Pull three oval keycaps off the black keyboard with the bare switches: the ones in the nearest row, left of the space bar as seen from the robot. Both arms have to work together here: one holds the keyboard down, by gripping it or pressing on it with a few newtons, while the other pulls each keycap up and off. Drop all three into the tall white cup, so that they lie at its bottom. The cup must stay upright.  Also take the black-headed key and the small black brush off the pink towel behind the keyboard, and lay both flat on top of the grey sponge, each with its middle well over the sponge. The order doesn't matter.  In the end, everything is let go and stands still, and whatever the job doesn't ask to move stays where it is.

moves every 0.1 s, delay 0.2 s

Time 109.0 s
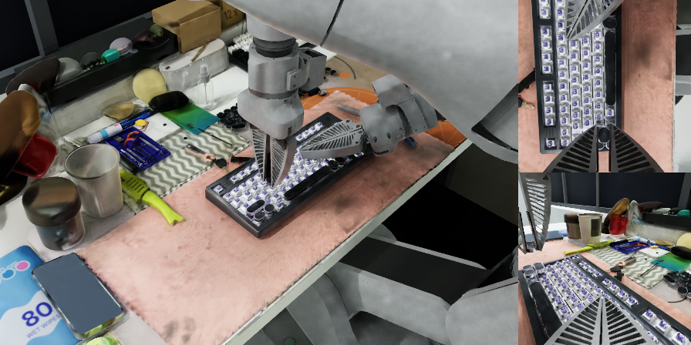C542 R520671456406532487487499599000e674624427 L504659426499600501569501427014e489524364

R501504501 L485494503502502502500e503489496
R502504500 L486494502e504489496
R502504500 L486491504501502502500
R502504501 L486493503501502502500
R502504501 L487495503501502502500
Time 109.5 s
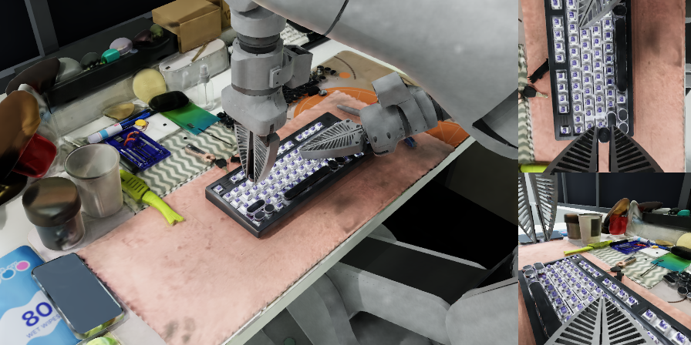C542 R520671456406532487487499599000e674624427 L497657426496600502567504425014e490520361

R502504500 L485496503502502502500
R502504500 L484496503502502502500
R502504501 L484496502
R502504501 L485496502501502501500
R502504500 L484496503501502502500
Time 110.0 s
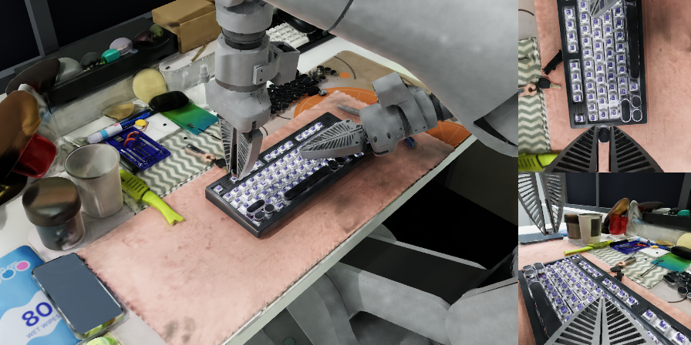C542 R520671456406532487487499599000e674624427 L490655427494600504564507423014e490519359

R502504500 L484496503501502502500
R502504501 L485496502501502502500
R502504501 L485496502502502502500
R502504500 L484496502502502502500e496502492
R502504500 L485496502
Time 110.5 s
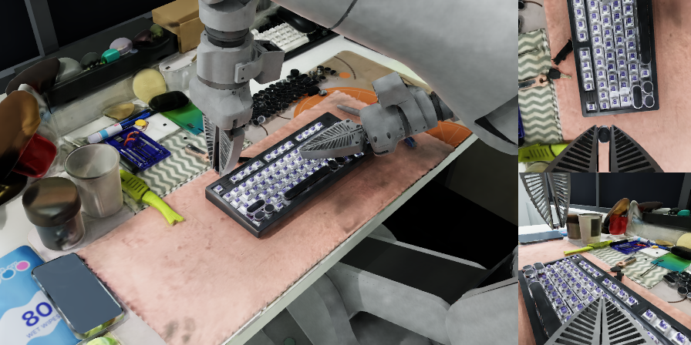C542 R520671456406532487487499599000e674624427 L483654428491599506561510421014e490518358

R502504501 L487497502501502501500
R502504501 L485498502501502502500
R502504500 L484496502501502502500
R502504500 L483496502
R502504501 L485496502501502501500
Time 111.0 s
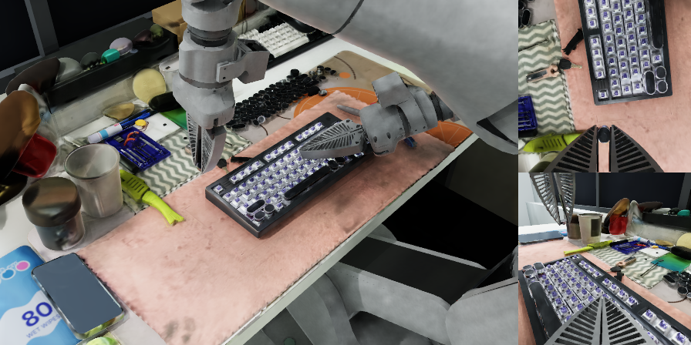C542 R520671456406532487487499599000e674624427 L476653428489599508558513419014e489518355

R502504501 L485497502501502502500
R502504500 L485496502501502502500
R502504500 L484496502501502502500
R502504501 L483497502502502502500
R502504501 L484497501e496503492
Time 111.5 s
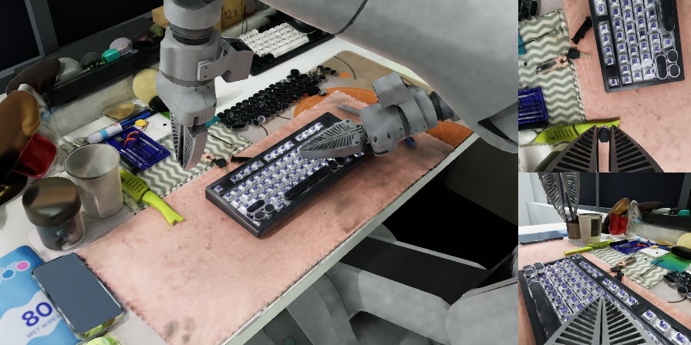C542 R520671456406532487487499599000e674624427 L469652429486599509555515418014e489518353

R502504500 L484496501501502501500
R502504500 L485497502501502502500
R502504501 L486498501
R502504501 L485498502501502502500
R502504501 L484498502501502502500
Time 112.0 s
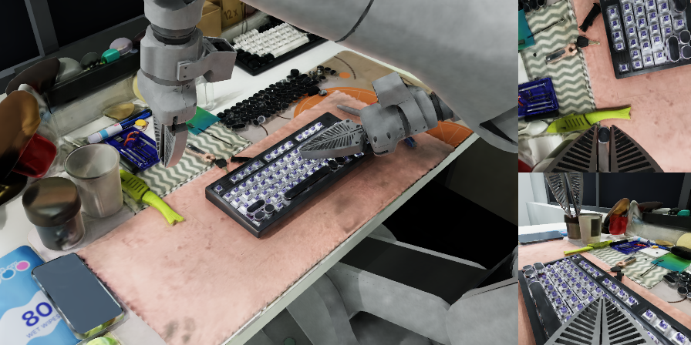C542 R520671456406532487487499599000e674624427 L461651429484598512552518416014e487518351

R502504501 L484498501501502501500
R502504500 L484498501501502502500
R502504500 L483498501501502502500
R502504501 L483497502501502502500
R502504501 L484498501501502502500
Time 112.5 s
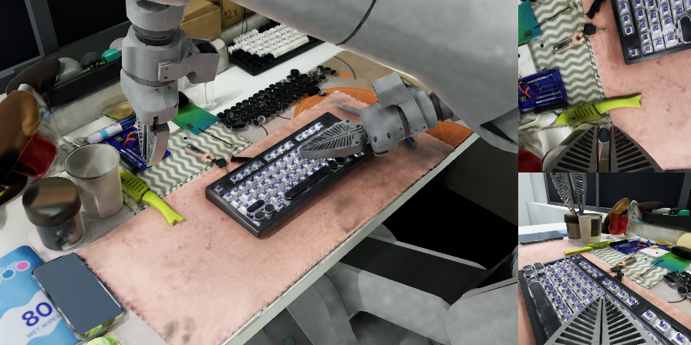C542 R520671456406532487487499599000e674624427 L454650430482597514548521415014e487519350

R502504500 L486498500e496505494
R502504501 L485499500501501501500
R502504501 L485501501501502501500
R502504500 L485500501501502502500
R502504500 L486501499
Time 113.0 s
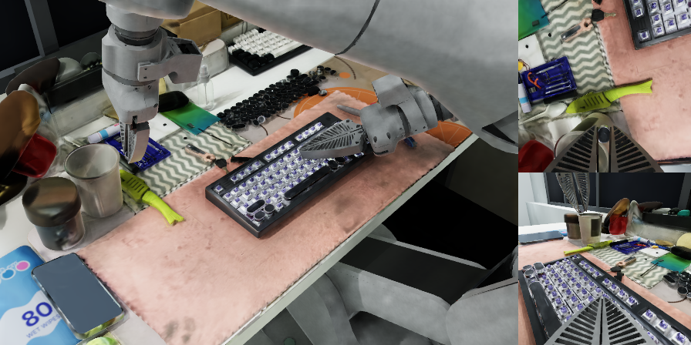C542 R520671456406532487487499599000e674624427 L447649431480597516545523414014e486521348

R502504501 L487501500501502501500
R502504501 L487501500
R502504501 L488500500500501502500
R502504500 L490500499
R502504500 L491501500500501501500
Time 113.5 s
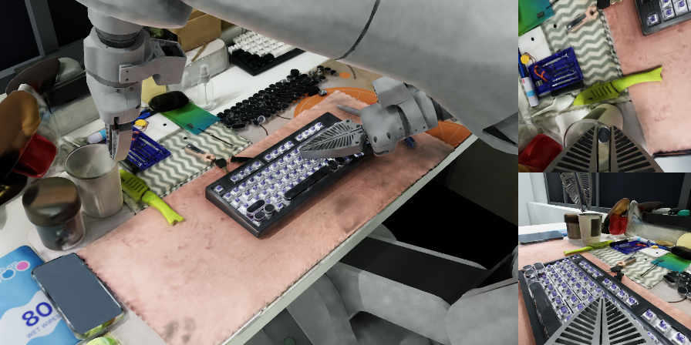C542 R520671456406532487487499599000e674624427 L441649432479596518542526413014e485522348

R502504501 L491501500501502501500
R502504501 L494501499
R502504500 L495501499
R502504501 L493500500
R502504501 L493500500
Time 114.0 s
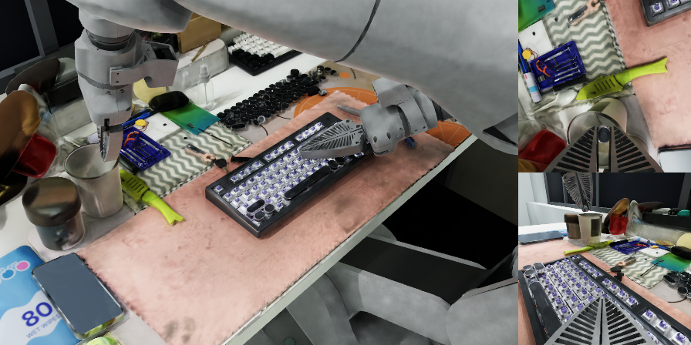C542 R520671456406532487487499599000e674624427 L437649432478596519540527412014e485523348

R502504500 L494500500500501501500
R502504501 L495500500
R502504501 L494500500500501501500
R502504500 L494501499
R502504501 L494501499500501501500
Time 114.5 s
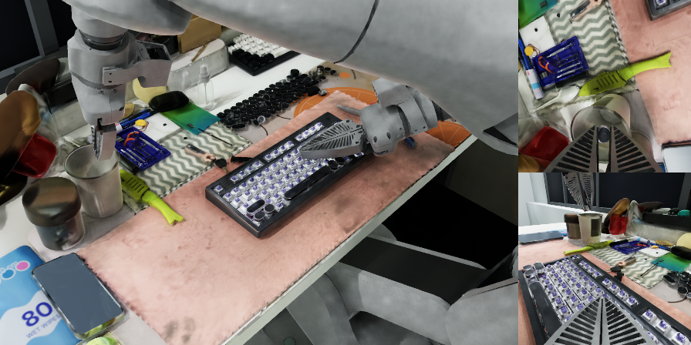C542 R520671456406532487487499599000e674624427 L435649432477595520539527412014e484523348

R502504501 L493501499
R502504500 L493501500500501501500
R502504500 L494501500
R502504501 L494501500
R502504501 L496500500500501501500
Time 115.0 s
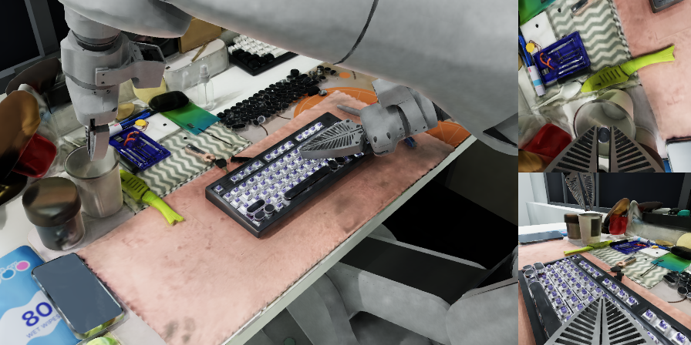C542 R520671456406532487487499599000e674624427 L432649432477595520538528412014e484524348

R502504500
R502504501
R502504501
R502504500
R502504501
R502504501
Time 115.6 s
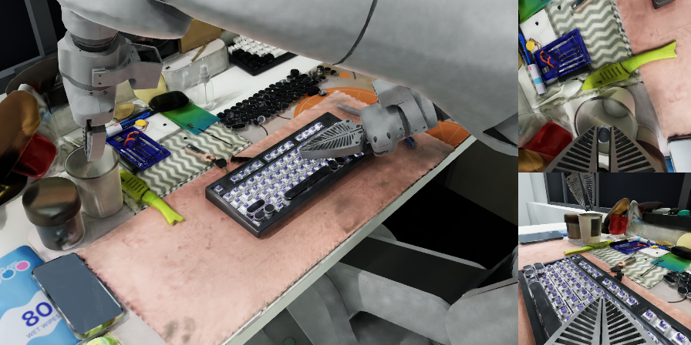C542 R520671456406532487487499599000e674624427 L431649432476595520537528412014e484524348

R502504500
R502504500
R502504501
R502504501
R502504501
R502504501
R502504500
R502504500 L500500500500500500517
R502504501 L500500499500500500517
R502504501 L500500499500500500511
R502504501
R502504501
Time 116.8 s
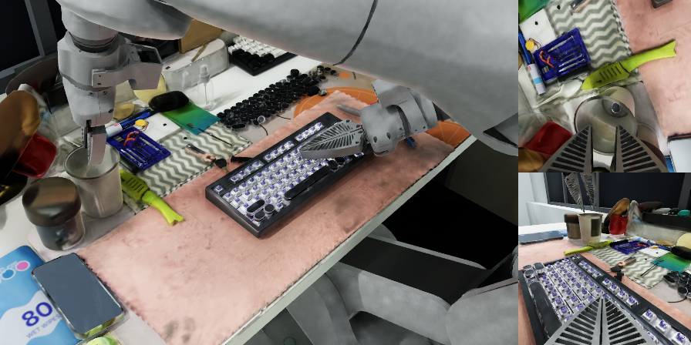C542 R520671456406532487487499599000e674624427 L431649432476595520537528412028e484524348

R502504501
R502504501
R502504501 L506500500
R502504501 L512500499499502499500
R502504501 L513500497
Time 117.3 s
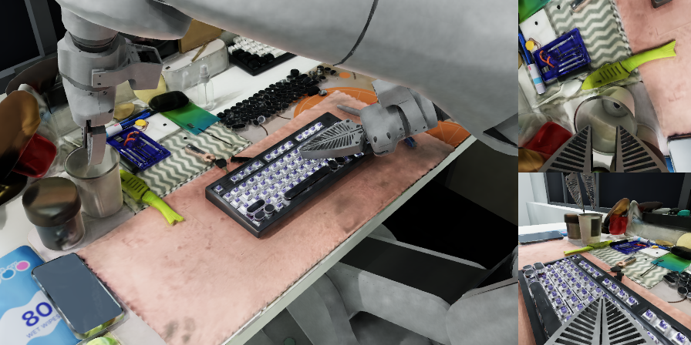C542 R520671456406532487487499599000e674624427 L432649432476595520537528411029e484524348

R502504501 L514500497498502499500
R502504501 L508500498
R502504501 L508499498499502500500
R502504500 L512500497499502499500
R502504501 L514500497499502499500
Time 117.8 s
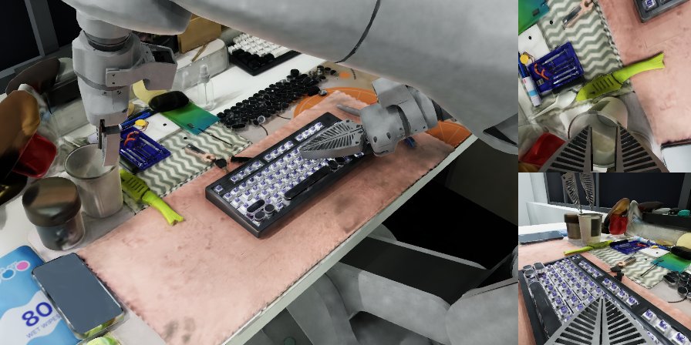C542 R520671456406532487487499599000e674624427 L438649432478596520534526410029e484523347

R502504501 L514500497498502499500
R502504501 L513499497
R502504501 L513499497498502499500
R502504500 L514500497498502499500
R502504500 L513501498
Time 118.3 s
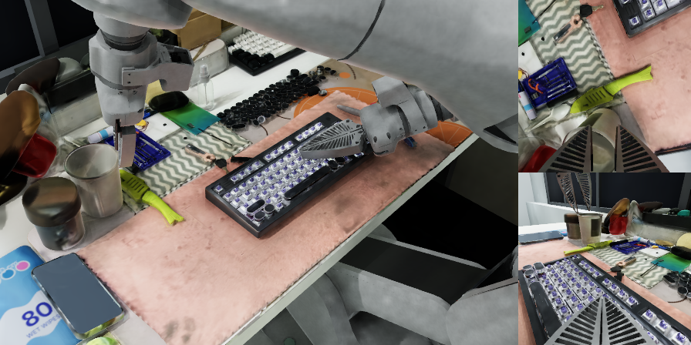C542 R520671456406532487487499599000e674624427 L445649431481596518530524408029e485521346

R502504501 L513501497499502499500e498502496
R502504501 L514501497498502498500e498502496
R502504501 L515502498498502498500
R502504501 L515503498
R502504501 L515502498499502499500
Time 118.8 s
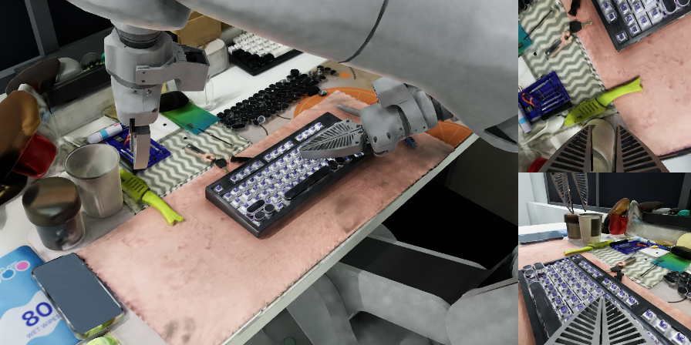C542 R520671456406532487487499599000e674624427 L451649430483597517527521406029e485521345

R502504501 L515500498499502499500
R502504501 L514500498498502499500
R502504501 L513501497498502499500
R502504501 L514501498499502499500
R502504501 L515502498499502498500
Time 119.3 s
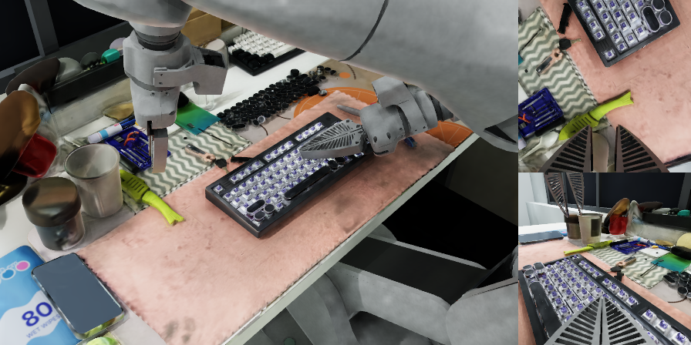C542 R520671456406532487487499599000e674624427 L459651428486598515523518404029e485520345

R502504501 L515503498498502498500
R502504501 L516503497498502498500
R502504501 L518503498498502499500
R502504501 L518503498498502499500
R502504501 L516502499498502498500
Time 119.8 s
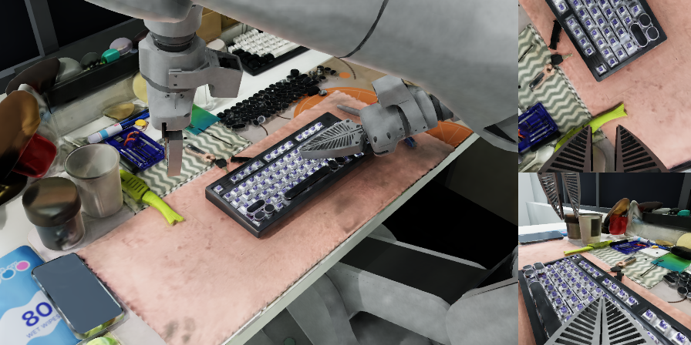C542 R520671456406532487487499599000e674624427 L465652427488598513519515403029e485520346

R502504501 L515502499e498503500
R502504501 L516503498499502498500e498504500
R502504501 L515505496498502499500
R502504501 L514505497498502499500
R502504501 L515504497498502499500
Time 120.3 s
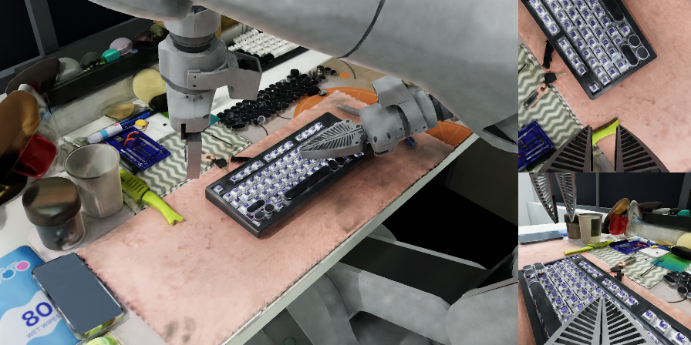C542 R520671456406532487487499599000e674624427 L473653427491599511516513402029e486520347

R502504501 L516503498498502499500
R502504501 L517503498498502498500
R502504501 L517504497498502498500
R502504501 L516504497498502498500
R502504501 L516504498498502499500
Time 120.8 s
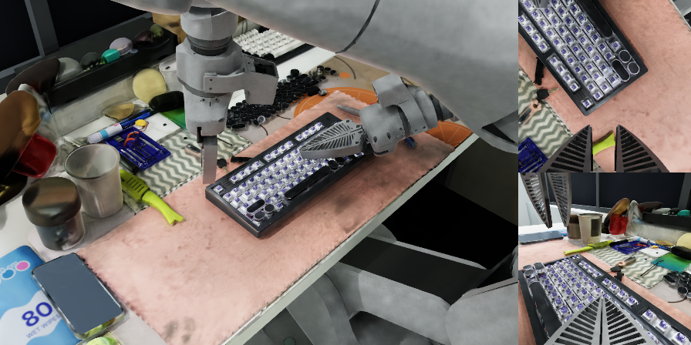C542 R520671456406532487487499599000e674624427 L480655426493599509512510401029e486520349

R502504501 L516504498498502499500
R502504501 L517504497499502498500e498504502
R502504501 L517503497499502498500e498505501
R502504501 L515504497498502499500
R502504501 L514504498498502499500
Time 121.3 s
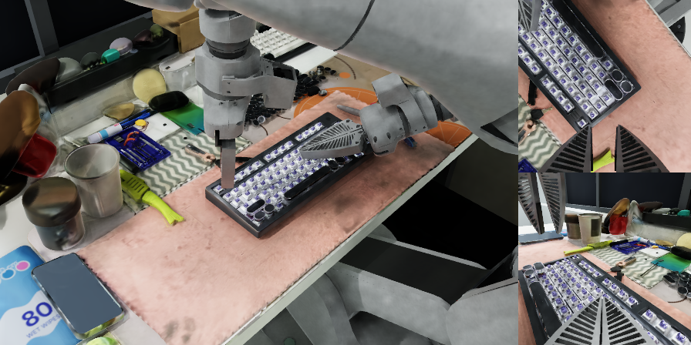C542 R520671456406532487487499599000e674624427 L488657425495600507507507401029e486520351

R502504501 L515504497498502499500
R502504501 L515503497498502499500
R502504501 L515505497498502499500
R502504501 L515507497498502498500
R502504501 L515507498
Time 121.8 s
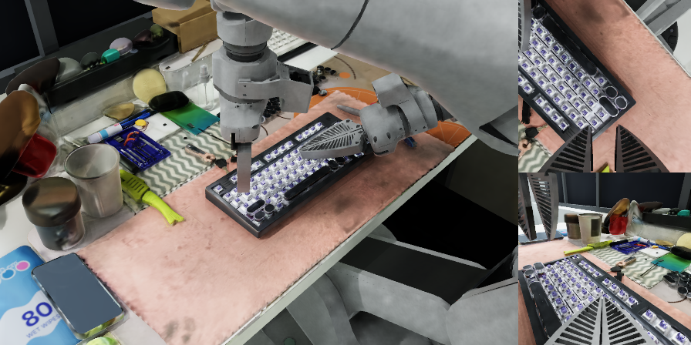C542 R520671456406532487487499599000e674624427 L494658424497600505503505400029e487521353

R502504501 L515507499499501499500
R502504501 L513506498499501499500
R502504501 L512506498498501499500
R502504501 L511505499499501499500
R502504501 L509505499499501499500e498506503
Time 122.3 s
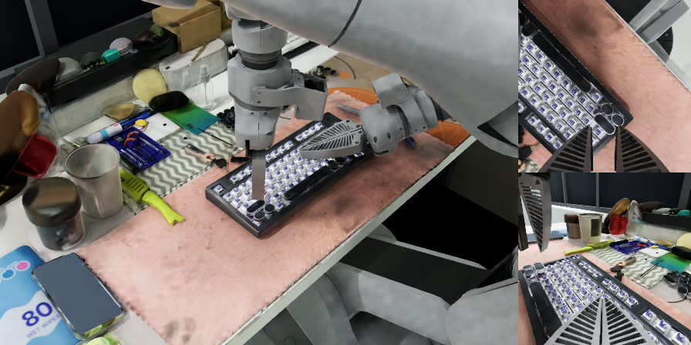C542 R520671456406532487487499599000e674624427 L500661423498600503500503400029e487522356

R502504501 L508504498
R502504501 L507504497499501499500
R502504501 L505505499
R502504501 L504505500
R502504501 L503505501
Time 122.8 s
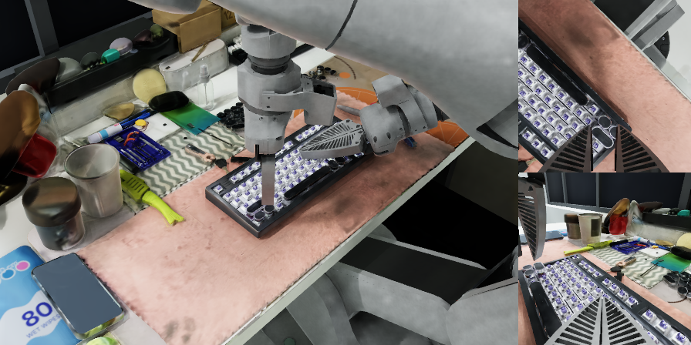C542 R520671456406532487487499599000e674624427 L504664422500600501498501400029e487524357

R502504501 L502505501
R502504501 L501505501
R502504501 L501505501
R502504501 L501505501
R502504501 L500505501
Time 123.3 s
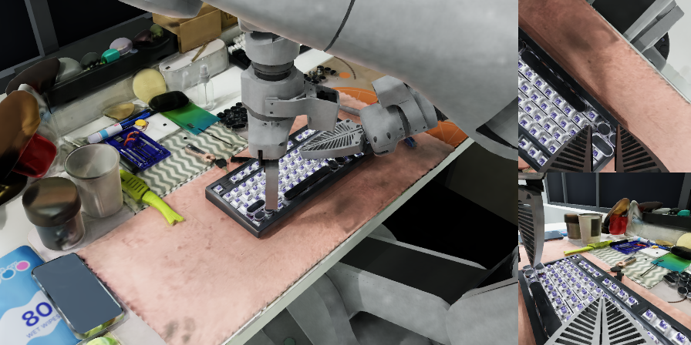C542 R520671456406532487487499599000e674624427 L505666422501600501497501400029e487525358

R502504501 L500505501
R502504501 L500505501
R502504501 L501505500
R502504501 L501505500
R502504501 L500503500
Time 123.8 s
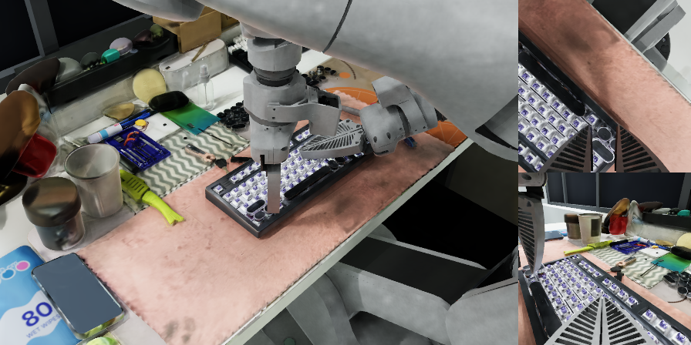C542 R520671456406532487487499599000e674624427 L506668422501600501497501400029e487527360

R502504501
R502504501
R502504501
R502504501
R502504501
R502504501
R502504501
R502504501
R502504501
R502504501
R502504501
R502504501
R502504501
R502504501 L500503500
R502504501 L500506500
R502504501 L500508500
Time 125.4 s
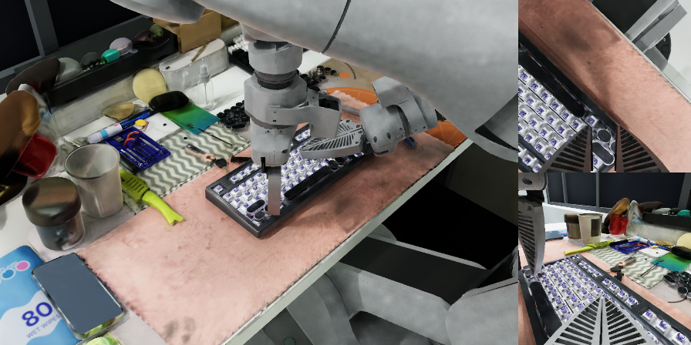C542 R520671456406532487487499599000e674624427 L506669422500600501498501400029e487527360

R502504501 L500508500
R502504501 L500505499500500500495
R502504501 L500503498500500500495
R502504501 L500502498499500500490
R502504501 L500501498499500500490
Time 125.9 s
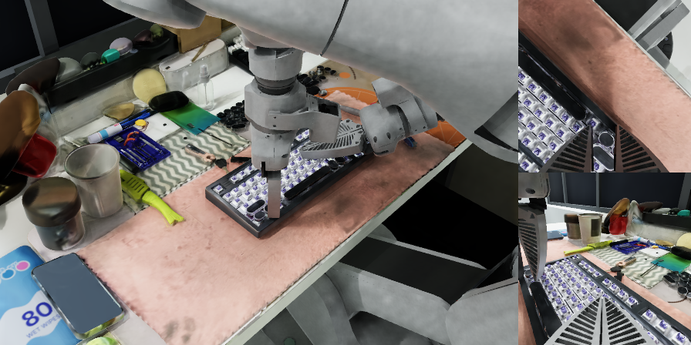C542 R520671456406532487487499599000e674624427 L506672423500600502498502400025e486529361

R502504501 L500501499500500500490
R502504501 L500500500500499500492
R502504501 L500500500500499500495
R502504501 L500500500500500500495
R502504501 L500498500500500500505
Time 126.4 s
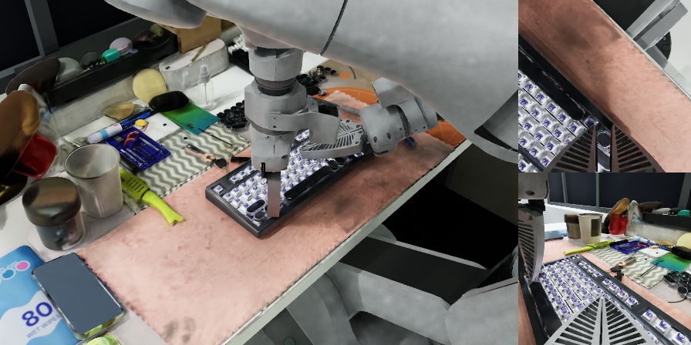C542 R520671456406532487487499599000e674624427 L506672422500600500498500400016e487529362

R502504501 L500495500
R502504501 L500490500
R502504501 L500486500
R502504501 L498484501
R502504501 L497484501
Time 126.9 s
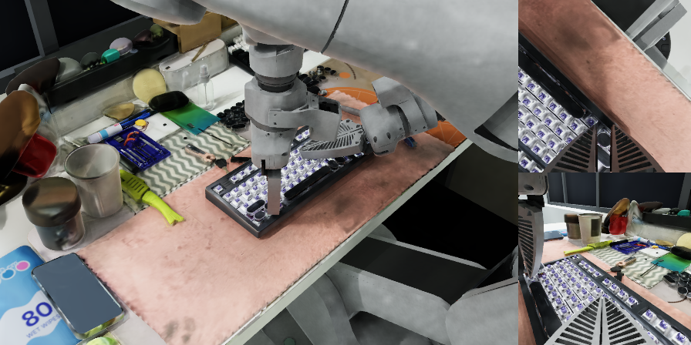C542 R520671456406532487487499599000e674624427 L506670422500600501498501400016e487528361

R502504501 L499485500
R502504500 L499484500e498495489
R502504500 L498484499e498495489
R502504501 L498489499
R502504501 L494492500501501500500
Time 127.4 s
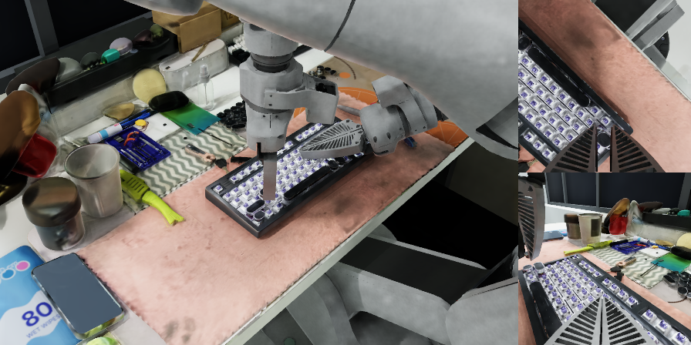C542 R520671456406532488487499599000e674624427 L504663423499600501499501400016e487524358

R502504501 L490493501501502501500
R502504500 L487493500
R502504500 L486494500500502501500
R502504501 L486494500501502502500
R502504501 L486494500
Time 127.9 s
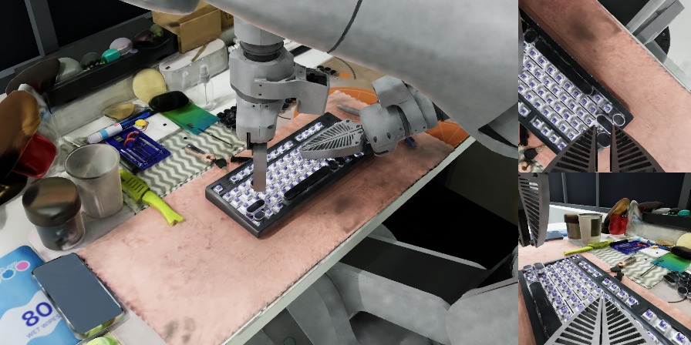C542 R520671456406532488487499599000e674624427 L500659424498600502497502400016e486523355

R502504501 L487494500500502501500
R502504501 L490496500
R502504500 L490497500500501501500
R502504500 L486497500501501502500
R502504501 L485497500501502502500e502494498
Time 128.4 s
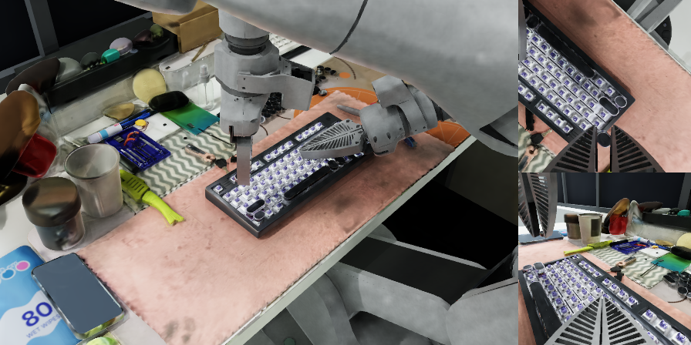C542 R520671456406532488487499599000e674624427 L494656425496600504494504400016e486522352

R502504501 L486497500e503494499
R502504500 L486495502501502501500
R502504500 L486496502501502501500
R502504501 L485497502500502502500
R502504501 L488498500
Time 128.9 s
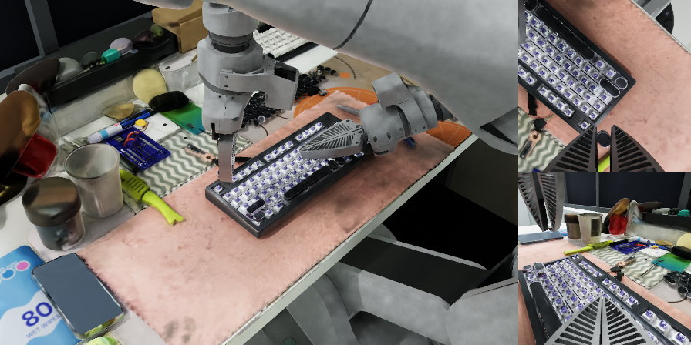C542 R520671456406532488487499599000e674624427 L486655426494600506491505401016e487520351

R502504501 L489498499500501501500
R502504500 L487498500501502501500
R502504500 L485498500501502502500
R502504501 L485497500
R502504501 L486497501500501501500
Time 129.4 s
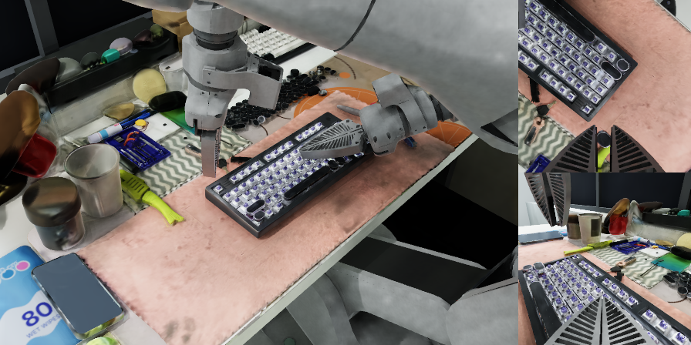C542 R520671456406532488487499599000e674624427 L480654427491599508489507401016e486520350

R502504500 L485497501500502502500
R502504501 L485498499
R502504501 L488498499500501501500
R502504500 L488499499501502501500
R502504500 L487499500
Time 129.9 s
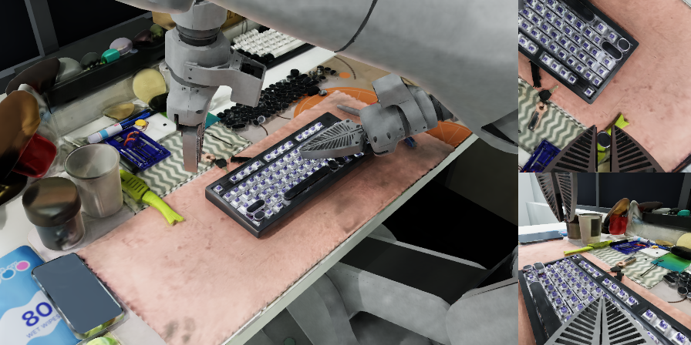C542 R520671456406532488487499599000e674624427 L473652429489599509486508401016e486520349

R502504501 L485498500500501502500e501498500
R502504501 L485498500500502502500
R502504500 L486498501501502502500
R502504500 L486498501
R502504501 L485498500500502501500
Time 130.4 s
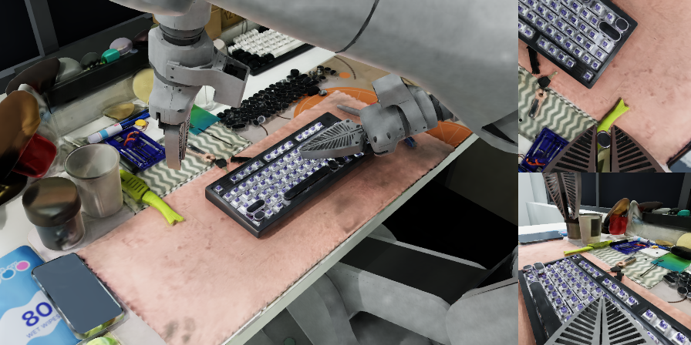C542 R520671456406532488487499599000e674624427 L466651430486598511483509402016e486520349

R502504501 L488499500
R502504501 L489501499500502501500
R502504501 L487501500501502502500
R502504500 L486501499
R502504500 L486501499500501501500
